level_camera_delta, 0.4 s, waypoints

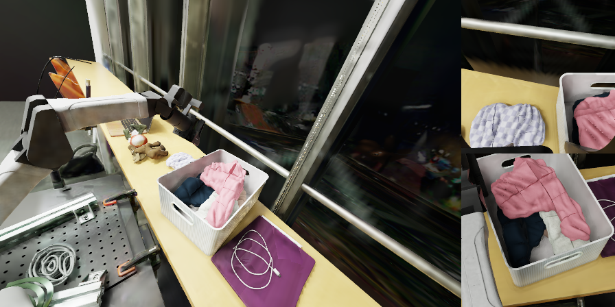R -102 335 637, 44 58 69, 84 0 -54, 63. Camera 566, 11 49 87, 98 -21 0

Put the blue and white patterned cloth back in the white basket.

R430591554484499510505
